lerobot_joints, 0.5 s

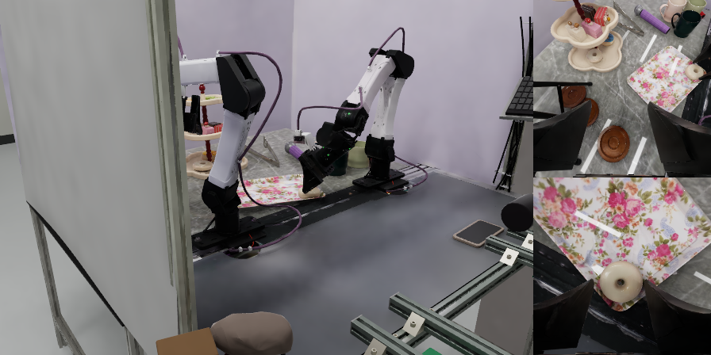R joints 94 79 34 -22 40 58, 65 -40 53, 63 36 -69, 48 -88 -3, 80. L joints 26 73 65 -77 70 84, 250 270 247, 44 -83 -34, -88 -47 0, 85. Camera -881 879 583, 73 -58 -36, -62 -78 0
{"right_j1.pos": 94.1, "right_j2.pos": 79.4, "right_j3.pos": 34.0, "right_j4.pos": -21.6, "right_j5.pos": 40.4, "right_j6.pos": 58.4, "right_grip.pos": 92, "left_j1.pos": 25.8, "left_j2.pos": 72.9, "left_j3.pos": 65.1, "left_j4.pos": -77.4, "left_j5.pos": 69.7, "left_j6.pos": 84.0, "left_grip.pos": 98}

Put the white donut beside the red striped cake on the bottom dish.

{"right_j1.pos": 92.5, "right_j2.pos": 82.0, "right_j3.pos": 31.0, "right_j4.pos": -14.6, "right_j5.pos": 37.6, "right_j6.pos": 55.2, "right_grip.pos": 92, "left_j1.pos": 25.8, "left_j2.pos": 72.9, "left_j3.pos": 65.1, "left_j4.pos": -77.4, "left_j5.pos": 69.7, "left_j6.pos": 84.0, "left_grip.pos": 99}
